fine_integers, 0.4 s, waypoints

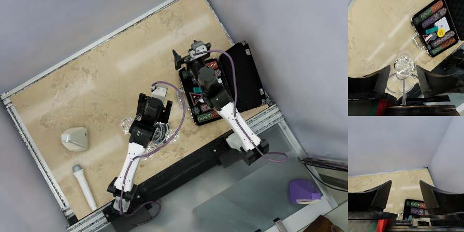R 437 -292 378, 98 -8 -16, -9 -99 -5, 88. L 306 -74 244, 40 -41 -82, -71 -70 0, 82. Camera 174 -78 1572, 5 -4 -100, -52 -86 1
43658,-29236,37810,23664,-1626,20285,8780,30581,-7395,24386,25804,-10736,8038,8154

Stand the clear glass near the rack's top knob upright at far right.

43658,-29237,37819,23661,-1626,20287,8780,30565,-7289,24599,25815,-10726,8064,4344
